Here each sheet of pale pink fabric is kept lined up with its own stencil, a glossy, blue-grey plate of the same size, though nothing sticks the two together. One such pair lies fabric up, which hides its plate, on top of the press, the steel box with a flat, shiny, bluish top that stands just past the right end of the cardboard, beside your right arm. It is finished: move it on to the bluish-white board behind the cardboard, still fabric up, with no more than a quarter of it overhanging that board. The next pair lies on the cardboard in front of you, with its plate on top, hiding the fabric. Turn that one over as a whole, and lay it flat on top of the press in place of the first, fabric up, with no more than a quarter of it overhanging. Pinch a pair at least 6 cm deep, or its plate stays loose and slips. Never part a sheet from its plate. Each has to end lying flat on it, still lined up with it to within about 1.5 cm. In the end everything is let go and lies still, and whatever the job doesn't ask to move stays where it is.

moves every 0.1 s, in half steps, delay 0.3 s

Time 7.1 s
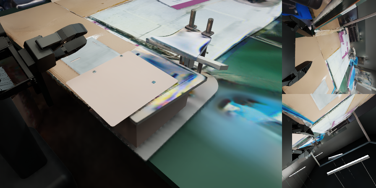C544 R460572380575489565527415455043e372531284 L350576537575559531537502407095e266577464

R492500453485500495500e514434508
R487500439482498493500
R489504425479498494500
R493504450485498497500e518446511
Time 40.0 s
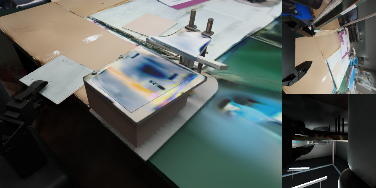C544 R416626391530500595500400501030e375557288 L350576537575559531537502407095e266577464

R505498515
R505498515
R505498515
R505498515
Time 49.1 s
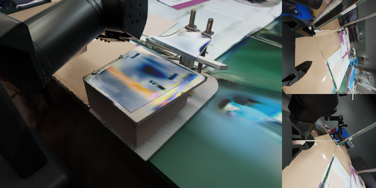C544 R450575404440534572575554538003e441541292 L350576537575559531537502407095e266577464

R512494467507534519497e415536477
R514494465507534519497e416534482
R516492465507534517497
R518492462505534517497
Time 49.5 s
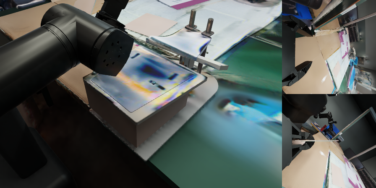C544 R453574398456522587574563522003e424547285 L350576537575559531537502407095e266577464

R517494460505534519497
R519494458505534519497
R519496456503534518497
R521496456503534518497
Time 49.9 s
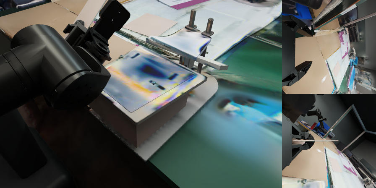C544 R456572391476513596569572507003e407552282 L350576537575559531537502407095e266577464

R523498455503534520497
R523498455503534520497e431502510
R524500453503534518497e433500512
R526500453503534518497
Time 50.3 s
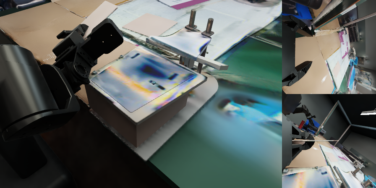C544 R461571382499508600558581494003e392551282 L350576537575559531537502407095e266577464

R528504452503536518497
R530506452503536520497
R528506454503534520497
R530508454503534520497
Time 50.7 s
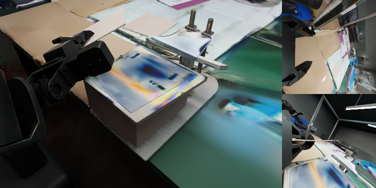C544 R466571373522507597544589484003e379550284 L350576537575559531537502407095e266577464

R531510456503534520497
R533514460503534520497
R536514463505534519497e476468504
R536516465505534519497e482464501
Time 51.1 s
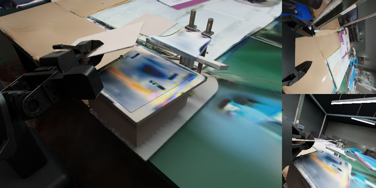C544 R473571363545509589526594478003e370547286 L350576537575559531537502407095e266577464

R537522469502532522497
R542520474503532520497
R540520483503530518497
R533518490504524513497e511488492
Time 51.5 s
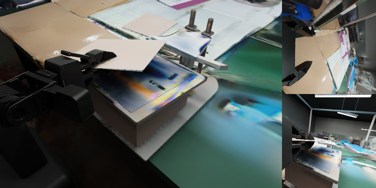C544 R482574355564514575507597477003e366542287 L350576537575559531537502407095e266577464

R526512495504516509497e518478487
R514518501501510508497
R511518504501506506497
R509516505501504504497e519490491
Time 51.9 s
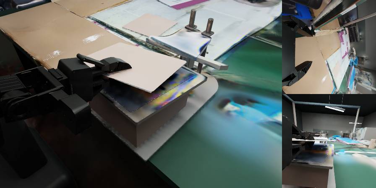C544 R490578350576520561491597479003e366542287 L350576537575559531537502407095e266577464

R507510503e518478489
R501512506
R501514506
R501516506
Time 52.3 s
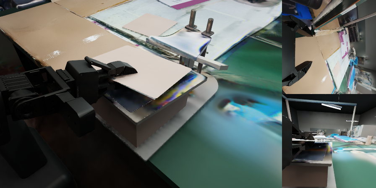C544 R493580350578522558487597480003e369540286 L350576537575559531537502407095e266577464

R503516504e517490493
R503508504e517480491
R498508500
R498504500
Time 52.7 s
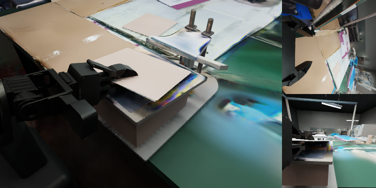C544 R494583351578523558487597480003e371539284 L350576537575559531537502407095e266577464

hold
hold
hold
R500496502495502505515
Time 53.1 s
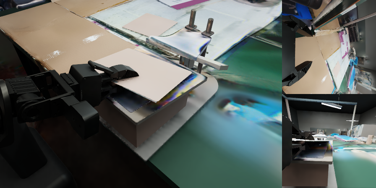C544 R494584351578522558487597480003e373537283 L350576537575559531537502407095e266577464

R501488504489502508515
R503488506482500513522
R503498504473498519515
R503500504469498520519
R503500504469498518513
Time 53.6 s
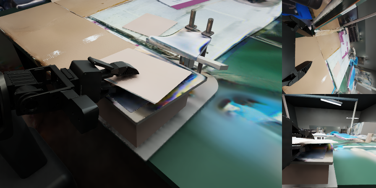C544 R494583351578530555481595475015e374535283 L350576537575559531537502407095e266577464

R498500502473498517517
R498500498475498517511
R489498482483498509508
R478494467494498501500
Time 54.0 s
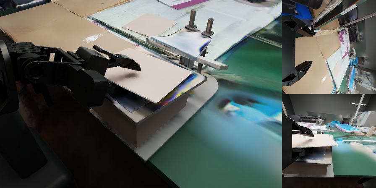C544 R494585351571553547467583456036e379527281 L350576537575559531537502407095e266577464

R471498452
R471498450
R471498448e445488522
R471498448e449486523
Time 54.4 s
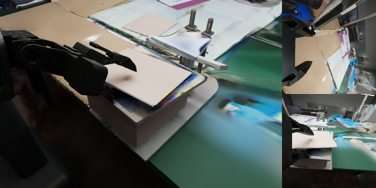C544 R491585349567561543463577448045e379522282 L350576537575559531537502407095e266577464

R474496448
R477496453
R485498464
R490494469
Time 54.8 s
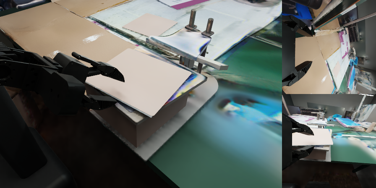C544 R484585338567561543463577448045e368519286 L350576537575559531537502407095e266577464

R493492473e498466511
R497490472e502460510
R496494476
R497494482
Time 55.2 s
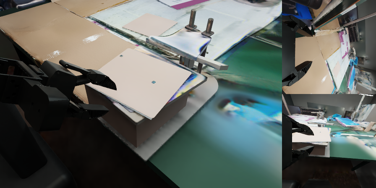C544 R481585332567561543463577448045e363516289 L350576537575559531537502407095e266577464

R499494484
R499492484e503472508
R497492482e506466509
R497496484
